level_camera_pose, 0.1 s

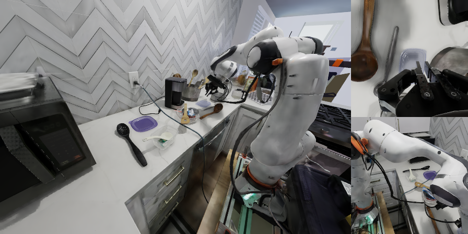R 310 351 975, -33 92 21, -72 -39 58, 15. Camera 480, 3 53 85, 100 -6 0
R577588494467592521428461558015

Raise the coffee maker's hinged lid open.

R563573484450582529431443544001
